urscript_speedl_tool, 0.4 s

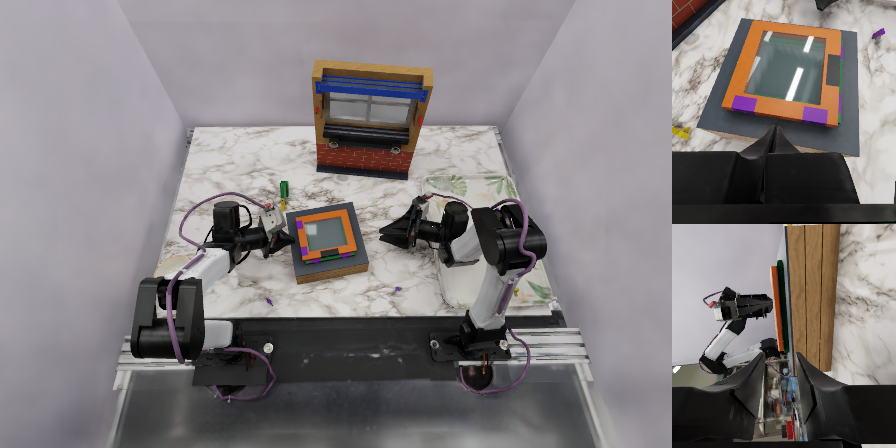R 139 863 463, -95 12 29, 12 99 -3, 33. L -120 857 440, 87 34 35, 38 0 -93, 0. Camera 949, 0 87 50, 100 0 0

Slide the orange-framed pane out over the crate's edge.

speedl(in_tool([0.000, 0.001, -0.001, 0.00, 0.00, -0.01]), a=5) # right
rq_move(156) # right
speedl(in_tool([0.007, 0.001, 0.016, 0.00, -0.01, 0.01]), a=5) # left
rq_move(255) # left
